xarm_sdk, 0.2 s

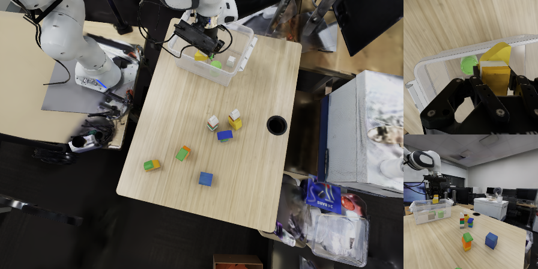R 487 26 196, -2 1 -100, -88 48 3, 43. Camera 531 -458 876, -3 22 -98, 99 12 0
arm.set_servo_cartesian([487.5, 26.1, 195.7, 178.5, 0.1, -118.5])
arm.set_gripper_position(419)

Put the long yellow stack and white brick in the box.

arm.set_servo_cartesian([466.2, 66.4, 192.2, 180.1, -0.2, -111.0])
arm.set_gripper_position(30)
